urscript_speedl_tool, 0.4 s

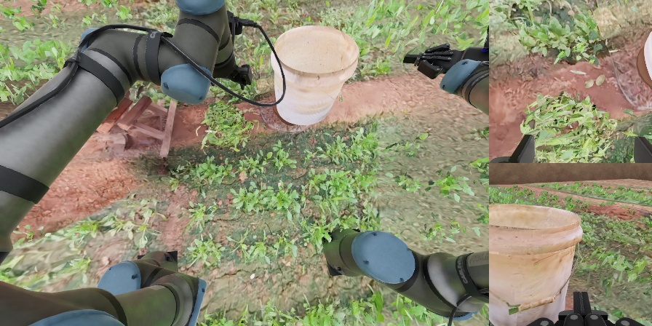R 487 460 517, -80 31 51, 54 0 84, 1. L -65 475 446, 5 95 30, 98 0 -18, 87. Camera 775, -3 93 37, 100 3 0

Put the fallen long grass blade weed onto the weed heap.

speedl(in_tool([0.000, 0.000, 0.000, 0.00, 0.00, 0.00]), a=5) # right
rq_move(255) # right
speedl(in_tool([0.111, 0.015, 0.139, -0.28, -0.24, 0.69]), a=5) # left
rq_move(0) # left
